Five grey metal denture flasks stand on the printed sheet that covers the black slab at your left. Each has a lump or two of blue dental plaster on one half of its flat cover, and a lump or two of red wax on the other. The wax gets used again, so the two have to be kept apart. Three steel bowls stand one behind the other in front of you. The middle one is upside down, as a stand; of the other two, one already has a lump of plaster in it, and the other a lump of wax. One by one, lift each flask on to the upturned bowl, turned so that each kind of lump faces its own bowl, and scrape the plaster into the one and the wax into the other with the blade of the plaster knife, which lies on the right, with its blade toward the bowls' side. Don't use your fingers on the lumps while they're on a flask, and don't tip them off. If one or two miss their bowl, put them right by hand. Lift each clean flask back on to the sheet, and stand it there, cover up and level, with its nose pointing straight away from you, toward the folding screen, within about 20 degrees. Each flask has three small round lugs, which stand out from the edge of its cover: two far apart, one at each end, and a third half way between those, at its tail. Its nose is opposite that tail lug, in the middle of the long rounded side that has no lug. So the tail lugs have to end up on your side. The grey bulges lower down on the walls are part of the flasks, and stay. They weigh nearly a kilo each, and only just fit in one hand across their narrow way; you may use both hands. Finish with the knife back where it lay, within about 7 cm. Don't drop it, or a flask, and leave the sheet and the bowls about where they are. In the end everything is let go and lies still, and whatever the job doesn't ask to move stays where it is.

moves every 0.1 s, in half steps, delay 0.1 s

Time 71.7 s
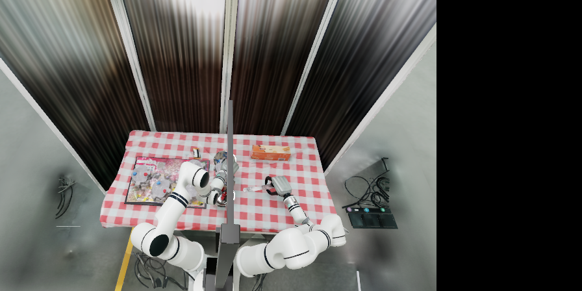C556 R575820396427567512481463591024e617745315 L521811413486598512567500574091e488710355

L500518500
L500510500
L500504500
L500502500500502500517
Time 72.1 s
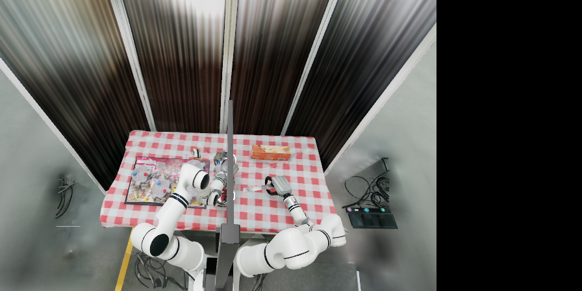C556 R575820396427567512481463591024e617745315 L520814413486598512567500574091e488713355

L500502500500502500517
L500500500501502502510
L497510493
L498512490e493504505
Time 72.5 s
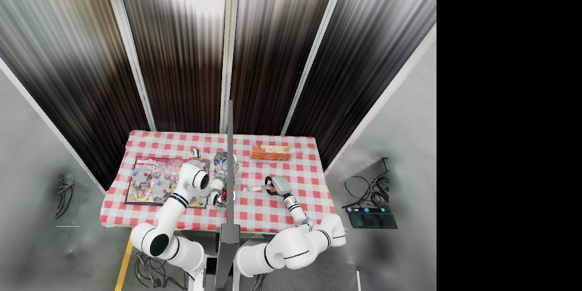C556 R575820396427567512481463591024e617745315 L521812414487598514567498574096e488713355

L497508493
L500504496
L501492497
L500482500
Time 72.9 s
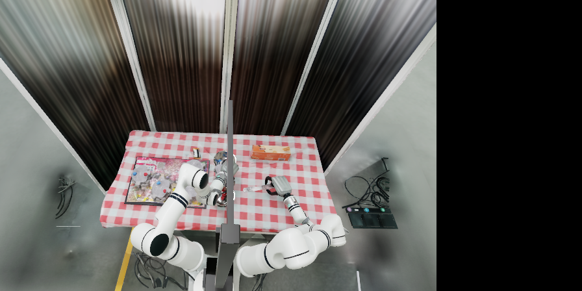C556 R575820396427567512481463591024e617745315 L521813413486598513568500574096e487713356

L501466502
L503460501
L503456501
L502456499
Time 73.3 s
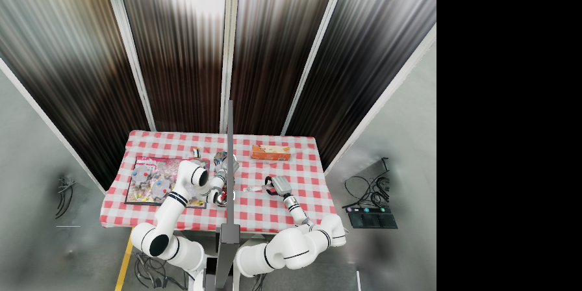C556 R575820396427567512481463591024e617745315 L521807413486598513568500574097e487707355

L502474499
L502492499
hold
hold
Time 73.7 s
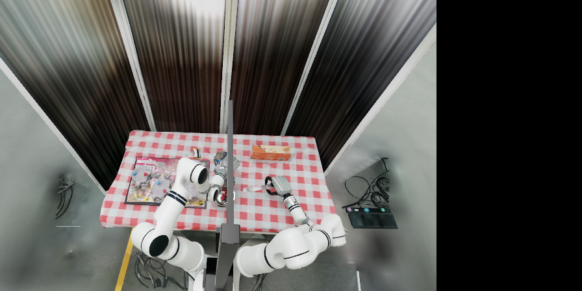C556 R575820396427567512481463591024e617745315 L521802413486598513568500574097e487702355

hold
hold
hold
hold
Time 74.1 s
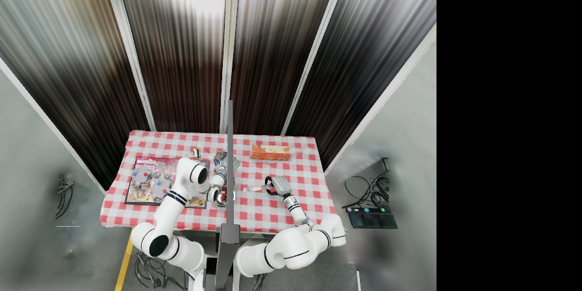C556 R575820396427567512481463591024e617744315 L521802413486598513568500573097e486702356

R498488510498506494490 L483498501501500497500
R496474521494512490490 L466498501501500493500
R496456536490518487490 L446496505505498491500
R498450542486522482490 L437494504507496491500
R488448544483522485490 L432494504506496489500
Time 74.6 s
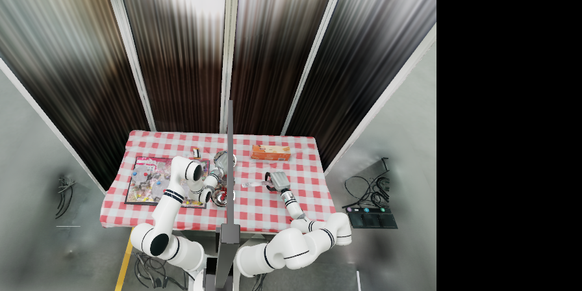C556 R575814401437576515485469594024e620739317 L513802413491599514567496574097e480703358

R482452544481522486490 L431494505504498490500
R465468541477520486490 L431494505504498490500
R451484538474518489490 L432494504506498489500
R442504526475514491490 L432494504507498491500
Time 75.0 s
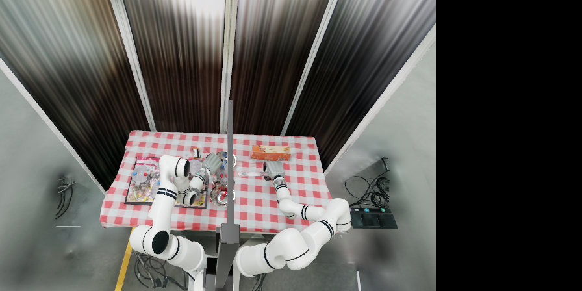C556 R570807410451586511495485599024e617730328 L500801413499599517565488575097e470706362

R441514520475510493490 L432494504505498491500
R446518510482504499490 L451494503503498492500
R450514505492502501490 L467496503504500494500
R452510500 L487498501e477508503
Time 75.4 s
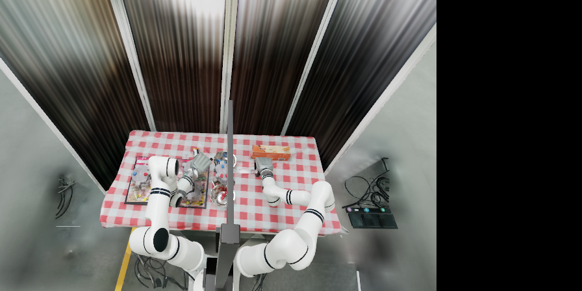C556 R559809413455589501500499600024e605727342 L488800414504598520564482575097e461709364

R448502500 L493498503
R450498504 L501498502
R450498504
R460498502
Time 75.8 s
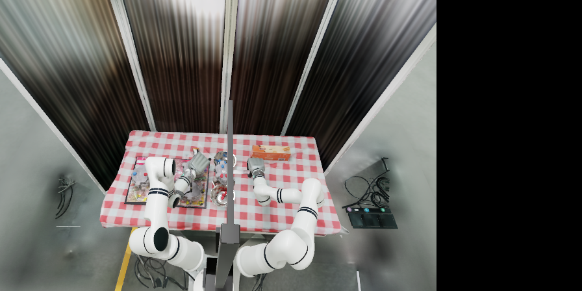C556 R549810413455589500500500600024e598729346 L487800414505598521564481575097e458710364

R470498500
R488500518500504500490
R499500533500508500490
R505498548500510500490
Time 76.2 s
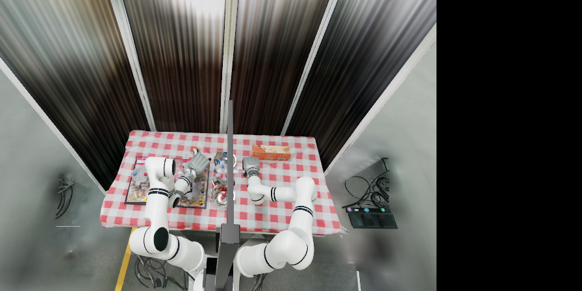C556 R545810415455589501502500600024e593730348 L487800414505598521564481575097e458710364

R502498553500510500490
R502498553500512500490
R501500549501512502490
R495500509501502502490
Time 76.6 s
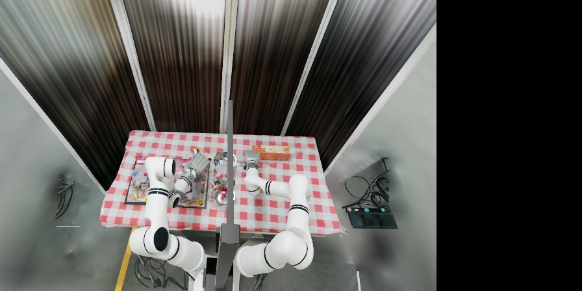C556 R547810426455589505511500599024e588730351 L487800414505598521564481575097e458710364

R491498469498492501490
R492500445498486501490
R498498442502486499490
R498500438501490497490
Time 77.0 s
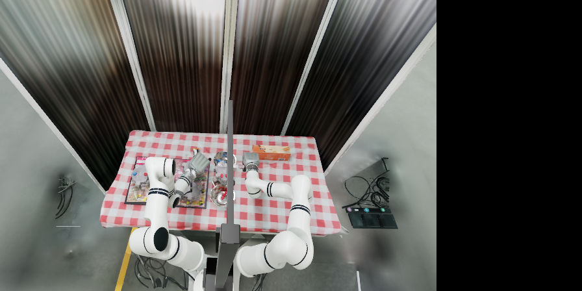C556 R544810419454589502505500600024e590730350 L487800414505598521564481575097e458710364

R498500438500494500490
R500500437
R504500438
R503500438
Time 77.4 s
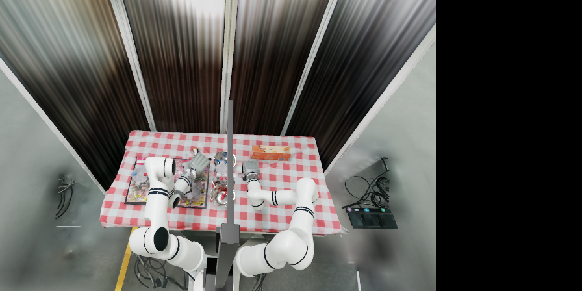C556 R544810406454589500501500600024e595731347 L487800414505598521564481575097e458710364

R501502439499502498490
R515496472500500500490
R528492504502494504490
R551490520505492507490 L519500499
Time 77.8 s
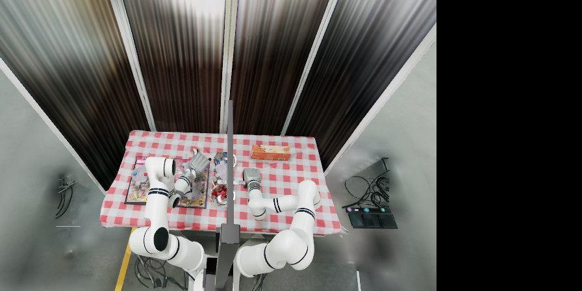C556 R545810398454589500500500600024e598732344 L487800414505598521564481575097e459710364

R559494517506488510490 L536502498497498499500
R567502511511486511490 L556504494497498497500
R569510504516484513490 L565504495496500495500
R567522494519484516490 L570506492496500495500
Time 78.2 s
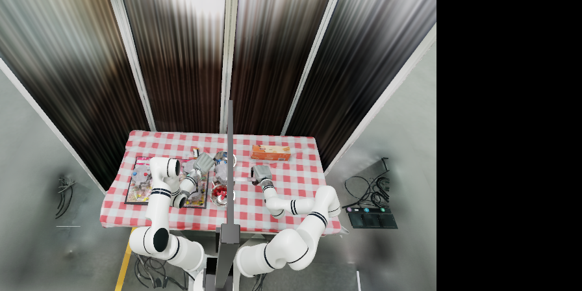C556 R557808401445584502493493599024e612729335 L495801413507598520562481576097e463710364

R562530487521484515490 L567506494497498497500
R538524487513488505490 L543504495
R524522484512488504490 L537502495497500497500
R521518487514490512490 L538504497
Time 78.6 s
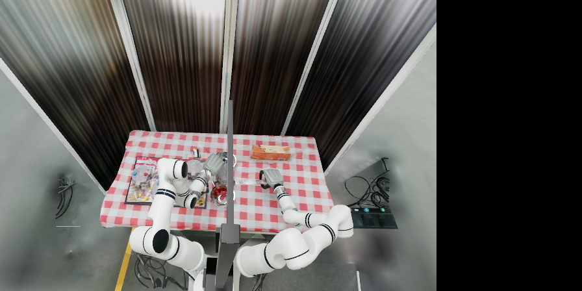C556 R567813400436577507486480597024e621734320 L506801413509598518561480577097e469711363

R531526485513492505490 L542504496497500497500
R518518491510492502490 L526504496
R511514491508494503490 L521502498
R514512492509494505490 L521502498
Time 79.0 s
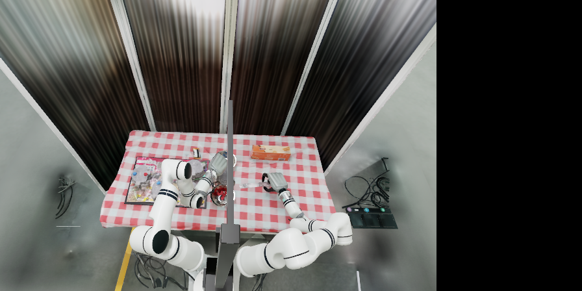C556 R571816398431572510483471594024e620739315 L513802412511598516560480577097e472711362

R511512491508496503490 L521502498
R510510494507496501490 L516502498497500499500
R508508494506496504490 L516502496e500502500
R510508494505496502490 L514502498
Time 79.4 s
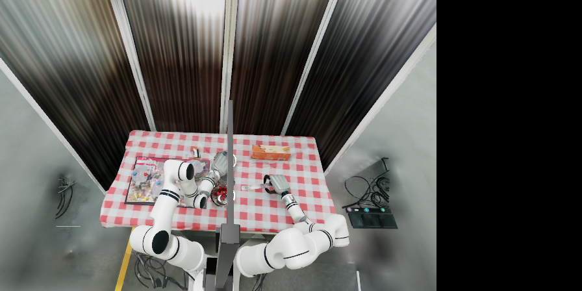C556 R573818397428569511482466592024e619743315 L516802412511598516561481577097e474712361

R508508492506496504490 L513502499
R507508495 L508504499
R503506497 L506502498
hold
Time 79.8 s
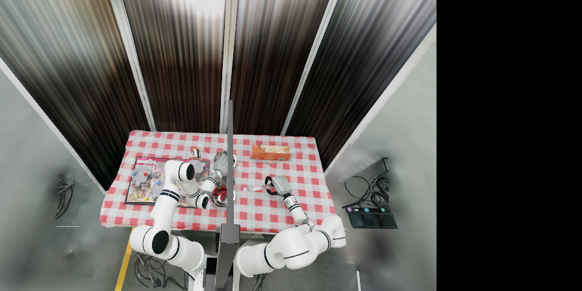C556 R575819396427567512481462591024e617746314 L519802412512598515560481577097e475712361

hold
hold
L502512499
L502526499
L499536498
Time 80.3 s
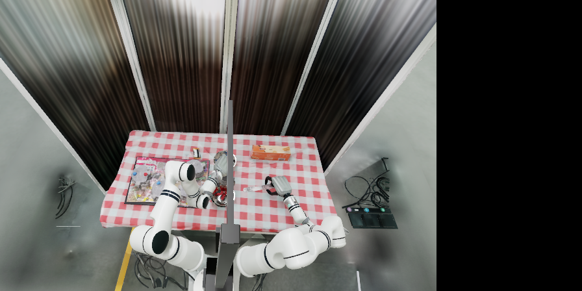C556 R575819396427567512481462591024e617746314 L519803412512598516560481577097e475713361

L497538499497498499500
L502530504
L506522510496500502500
L509518511490500508500
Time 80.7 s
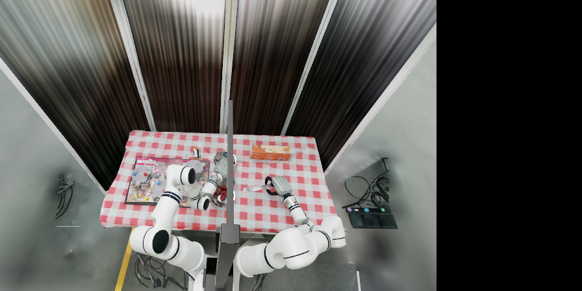C556 R575820396427567512481462591024e617746314 L520810412512598515560481578097e476718360

L506518508484500513500
L503514503480500515500
L497512499480500515500
L499506498488500507500
